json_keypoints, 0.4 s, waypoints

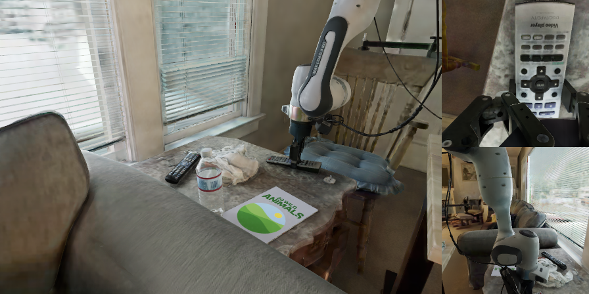R 499 -120 15, 0 0 -100, -13 99 0, 52. Camera 219 794 491, 50 -76 -41, -83 -55 1
{"arm": {"points": [499.4, -120.3, 134.8, 504.3, -155.4, 14.7, 494.7, -84.6, 14.8]}}

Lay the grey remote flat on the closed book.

{"arm": {"points": [491.9, -94.8, 185.2, 493.4, -109.9, 65.1, 490.5, -79.0, 65.2]}}
